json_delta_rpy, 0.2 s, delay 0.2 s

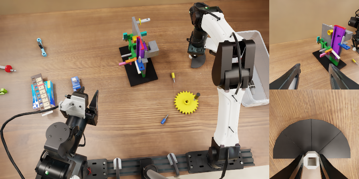R 453 -255 29, -3 -9 -100, -95 32 0, 25. L 216 172 247, 94 -32 -14, -33 -94 0, 44. Camera -41 47 891, 37 -2 -93, -8 -100 -1

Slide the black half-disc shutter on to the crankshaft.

{"right": {"position": {"x": -0.3, "y": 0.1, "z": 18.6}, "rotation": {"roll": 0.0, "pitch": -0.3, "yaw": 0.3}, "grip": 0.00}, "left": {"position": {"x": 18.7, "y": 16.0, "z": 7.0}, "rotation": {"roll": -0.9, "pitch": 3.3, "yaw": 5.8}, "grip": 0.47}}
